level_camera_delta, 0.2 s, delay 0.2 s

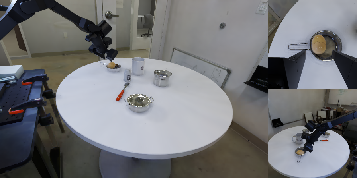R -153 300 864, 25 82 51, 85 6 -52, 55. Camera 382, 3 51 86, 100 -6 0

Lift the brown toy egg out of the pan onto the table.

R523534530499500502499
